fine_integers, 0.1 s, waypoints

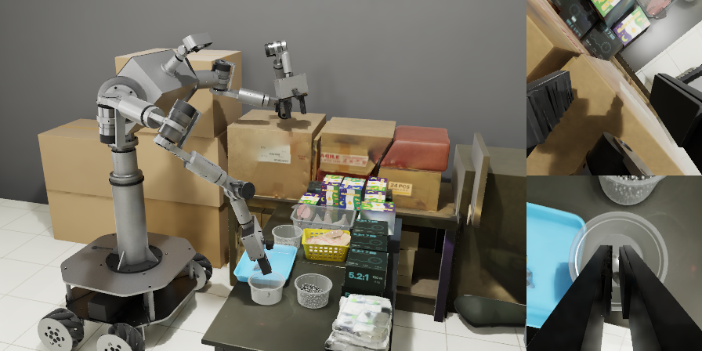R 520 -342 102, 33 12 -94, 35 -94 0, 7. L 379 441 432, 21 -3 -98, -61 -79 -11, 72. Camera 997 -1675 938, -32 88 -34, 94 34 0
52004,-34154,10191,-29850,-5337,-5433,655,37889,44090,43177,-29118,10088,-3236,7184

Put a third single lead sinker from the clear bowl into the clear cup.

52138,-34805,10190,-29755,-5370,-5463,93,37898,44082,43178,-29118,10085,-3239,7183
